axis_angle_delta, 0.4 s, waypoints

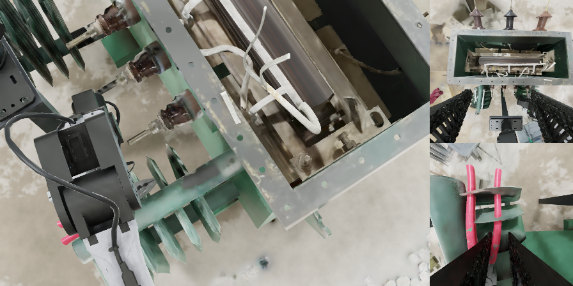R 28 55 604, -27 -22 -94, 18 94 -27, 28. L 278 331 1156, 46 -2 -89, 0 -100 2, 94. Camera 120 -176 1862, 10 16 -98, 84 -53 0

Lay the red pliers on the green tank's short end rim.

right position: -0.3 -0.8 -0.6; rotation: -0.98 -0.19 -0.11 1.6; gripper: 0.0
left position: 0.0 0.0 0.0
